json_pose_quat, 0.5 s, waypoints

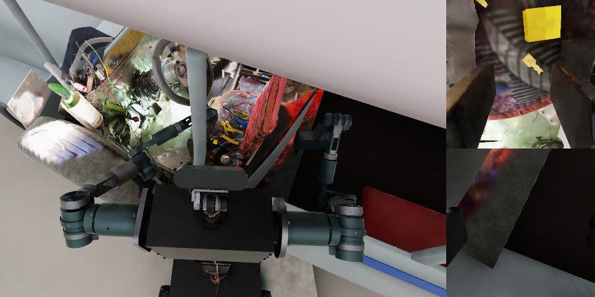R 433 -406 137, 3 2 -100, 4 -100 -2, 80. L 557 59 42, 7 -8 -99, -92 37 -9, 37. Camera -170 -35 1263, 47 2 -88, 5 -100 1
{"right": {"position": [0.433, -0.406, 0.137], "rotation": [0.008, -1.000, -0.020, -0.014], "gripper": 0.080}, "left": {"position": [0.557, 0.059, 0.042], "rotation": [0.005, -0.558, 0.828, -0.053], "gripper": 0.037}}

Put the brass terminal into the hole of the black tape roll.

{"left": {"position": [0.557, 0.057, 0.022], "rotation": [0.004, -0.554, 0.831, -0.053], "gripper": 0.035}}
